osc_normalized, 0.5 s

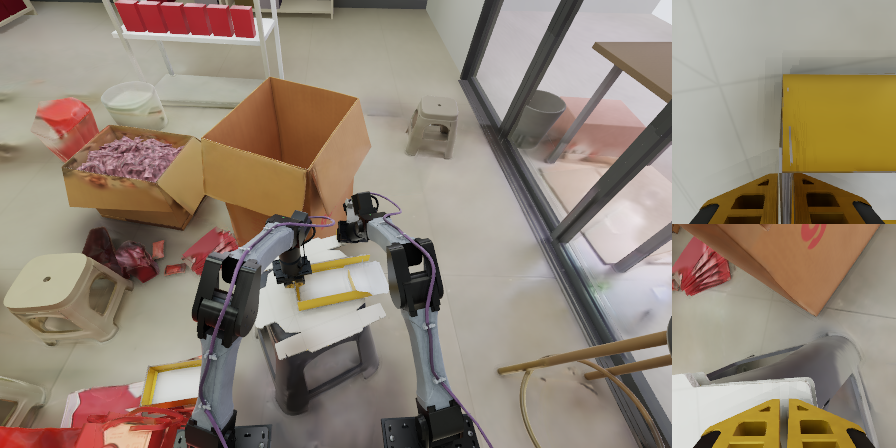R 576 -67 502, 45 39 -80, 17 -92 -35, 0. L 385 84 525, -6 -1 -100, 18 -98 0, 3. Camera -65 -1 1345, 63 -4 -77, -5 -100 2

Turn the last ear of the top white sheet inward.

[0.012, -0.204, 0.026, 0.330, 0.195, 0.110, 1.00, 0.000, 0.000, 0.000, 0.000, 0.000, 0.000, 1.00]
